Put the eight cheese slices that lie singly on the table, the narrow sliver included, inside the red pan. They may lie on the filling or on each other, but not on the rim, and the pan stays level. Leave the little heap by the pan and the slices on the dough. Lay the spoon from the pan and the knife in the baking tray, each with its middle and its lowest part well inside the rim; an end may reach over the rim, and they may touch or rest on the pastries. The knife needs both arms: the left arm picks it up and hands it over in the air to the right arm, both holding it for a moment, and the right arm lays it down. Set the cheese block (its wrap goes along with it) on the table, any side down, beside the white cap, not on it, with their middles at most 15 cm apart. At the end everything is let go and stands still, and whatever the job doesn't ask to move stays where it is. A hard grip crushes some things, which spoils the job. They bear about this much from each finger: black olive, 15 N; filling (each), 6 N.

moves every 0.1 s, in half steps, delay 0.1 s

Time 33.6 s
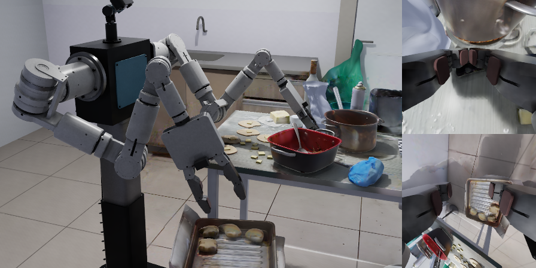C521 R517671551544590496411544512101e442648570 L634682732559580485475500403016e518656737 E520557

L443500498501490506500
L445500497501492506500
L441500498503492508500
L451498493501492506500
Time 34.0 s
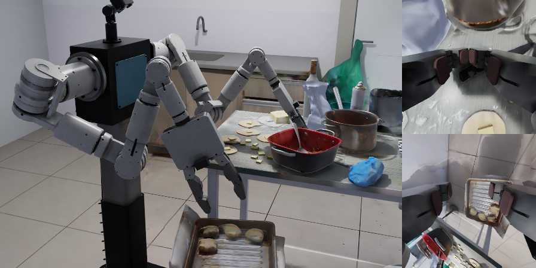C521 R517671551544590496411544511101e442648570 L622684733555583491482501402016e513656729 E520557

L459498488499492506500
L477500492498496504500e484474457
L495498494e494490484
L500498498
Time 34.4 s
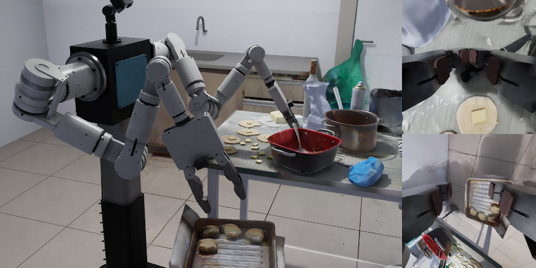C521 R517671551544590496411544511101e442648570 L615684732552585493486501401016e508649714 E520557

hold
hold
L510486497
L520472494
L530464495495510494511e538500541
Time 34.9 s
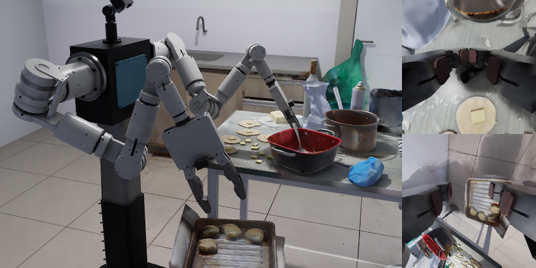C521 R517671551544590496411544511101e442648570 L616682732552585493486501401016e510648714 E520557

L534464499493520491511e544510560
L538478516495524488506
L540492516493526489509
L530498521493522491500
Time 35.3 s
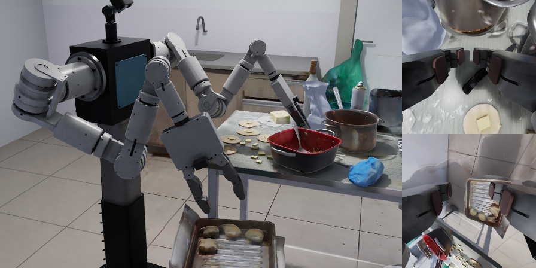C521 R516671551544590496411544512101e441648570 L624677730555581480470497405028e517648723 E520557

L522498522493518491506
L513500525493520491513
L507500529493522491500
L482498540490532485508
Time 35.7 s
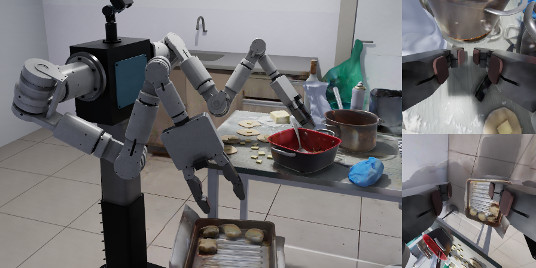C521 R516671551544590496411544512101e441648570 L628676733557575467454495411028e522650733 E520557

L458498544486540481516
L421500538484548480509e514508575
L390498523481558476514e512506577
L403496510482552478506
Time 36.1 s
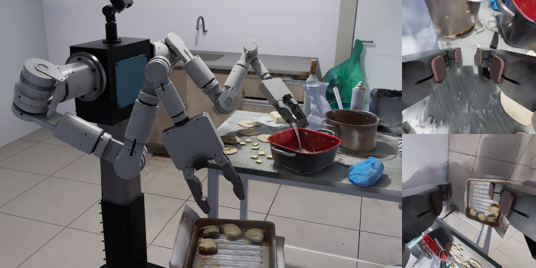C521 R516671550544590496411545512101e442648570 L615676738550563440425496434044e524652748 E520557

L426498508486542481512
L454500501491528487500
L476500502493516493505
L490500501498508498510
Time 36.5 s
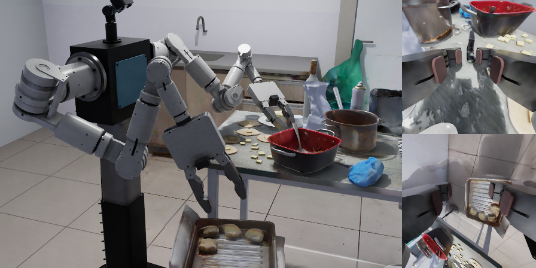C521 R518671551544590496411545511101e442648570 L601676741538551423410501456051e525653761 E520557

L496500502
hold
L500500500500500500508
hold
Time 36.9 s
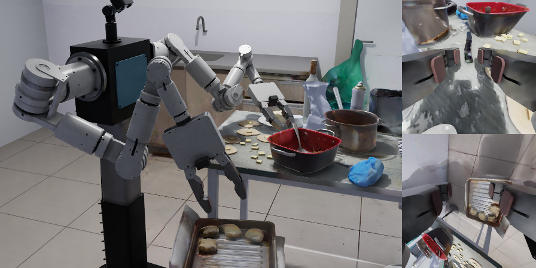C521 R518671551544590496411545511101e442648570 L599676741537550421409501458056e525653762 E520557

hold
hold
L500498500500500500505
hold
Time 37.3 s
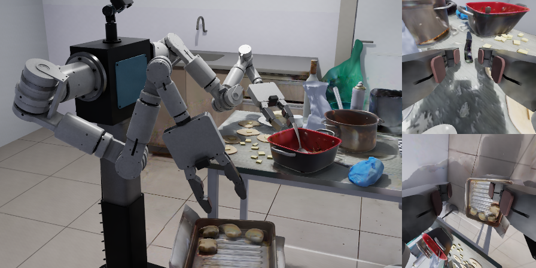C521 R518671551544590496411545511101e442648570 L600676741537550421409501458055e525653762 E520557

hold
L500500500500500500507
hold
hold
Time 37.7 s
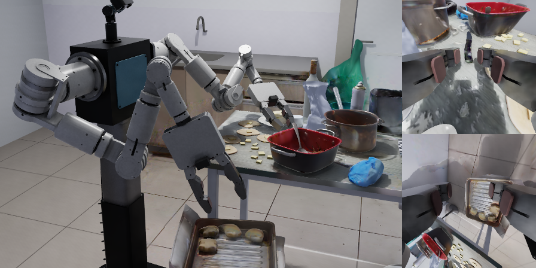C521 R518671551544590496411545511101e442648570 L600676741537550422409501458051e525653762 E520557

L500500500500500500508
hold
hold
L500498500500500500505
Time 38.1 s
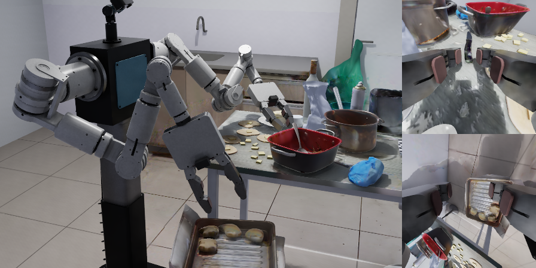C521 R518671551544590496411545511101e442648570 L600676741537550422409501458051e525653762 E520557

hold
hold
hold
L500500500500500500508
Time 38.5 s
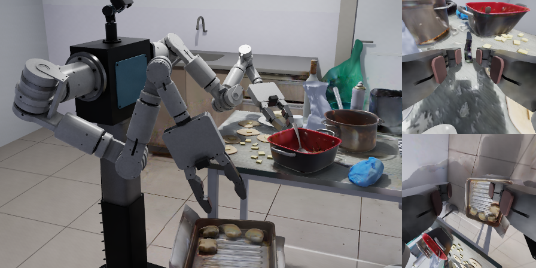C521 R518671551544590496411545511101e442648570 L600676741537550422409501458053e525653762 E520557

hold
hold
L500500500500500500508
hold
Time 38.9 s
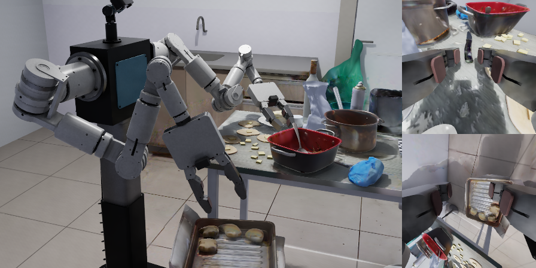C521 R518671551544590496411545511101e442648570 L600676741537550422409501458056e525653762 E520557

hold
L500498500500500500506
hold
hold
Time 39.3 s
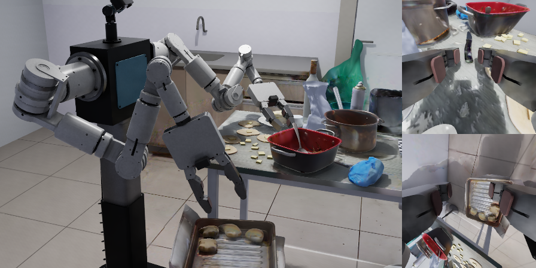C521 R518671551544590496411545511101e442648570 L600676741537550422409501458054e525653762 E520557

hold
L500500500500500500508
hold
hold
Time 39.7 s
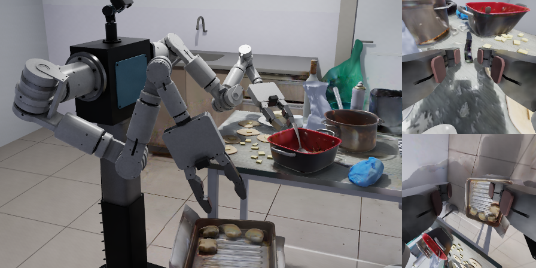C521 R518671551544590496411545511101e442648570 L600676741537550422409501458051e525653762 E520557

L500500500500500500508
hold
hold
L500498500500500500506
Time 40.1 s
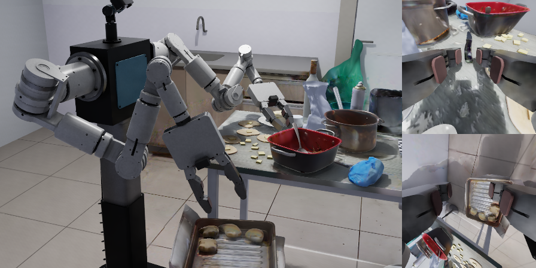C521 R518671551544590496411545511101e442648570 L600676741537550422409501458051e525653762 E520557

hold
hold
L500500500500500500505
L500500500500500500505
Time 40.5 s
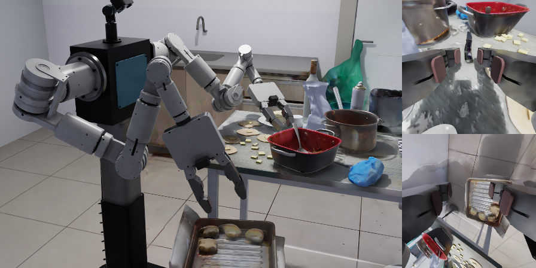C521 R518671551544590496411545511101e442648570 L600676741537550422409501458055e525653762 E520557

hold
hold
L500500500500500500507
hold
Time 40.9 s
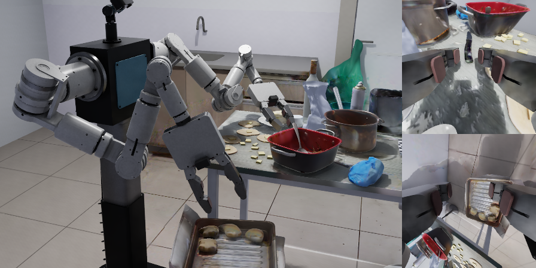C521 R518671551544590496411545511101e442648570 L600676741537550422409501458056e525653762 E520557

hold
L500498500500500500508
hold
hold
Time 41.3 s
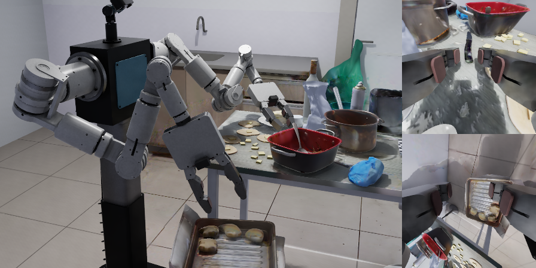C521 R518671551544590496411545511101e442648570 L600676741537550422409501458052e525653762 E520557

L500500500500500500507
hold
hold
hold
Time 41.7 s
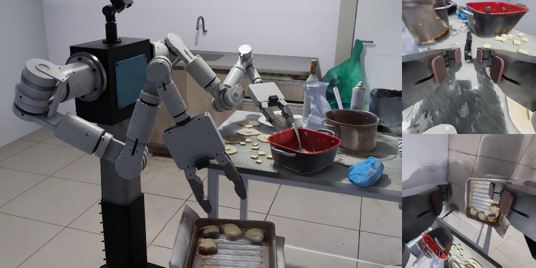C521 R518671551544590496411545511101e442648570 L600676741537550422409501458051e525653762 E520557

L500500500500500500506
hold
hold
L500498500500500500509
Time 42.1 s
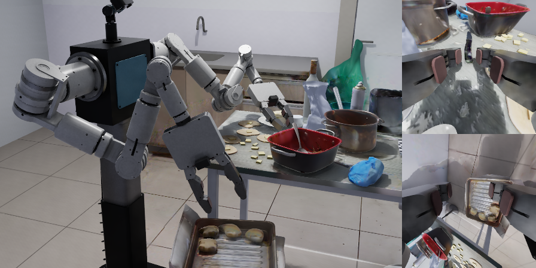C521 R518671551544590496411545511101e442648570 L600676741537550422409501458052e525653762 E520557

hold
hold
L500500500500500500507
hold
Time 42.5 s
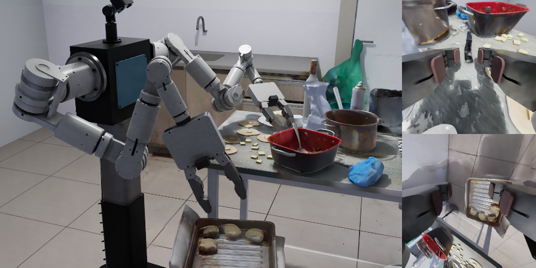C521 R518671551544590496411545511101e442648570 L600676741537550422409501458056e525653762 E520557

hold
L500498500500500500505
L500498500500500500505
hold
